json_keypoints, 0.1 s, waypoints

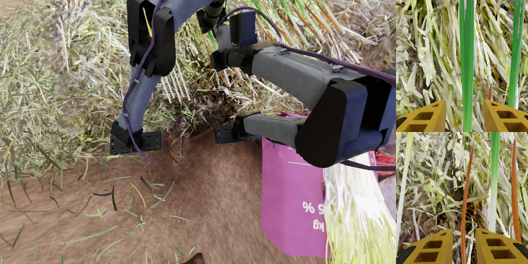R 304 -144 197, 63 22 -74, 34 -94 2, 17. L 458 -132 200, 47 -8 -88, 22 -95 20, 31. Camera -83 -2 655, 19 -7 -98, -10 -99 5
{"right": {"points": [228.6, -169.9, 286.7, 298.0, -126.4, 197.0, 310.7, -161.0, 197.6]}, "left": {"points": [402.1, -123.3, 305.6, 463.8, -156.6, 205.0, 452.4, -108.1, 194.8]}}

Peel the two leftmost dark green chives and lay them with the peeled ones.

{"right": {"points": [228.2, -170.1, 284.1, 297.7, -127.2, 194.3, 310.0, -161.8, 194.9]}, "left": {"points": [402.0, -126.5, 304.0, 463.4, -159.6, 203.1, 452.3, -111.6, 193.2]}}
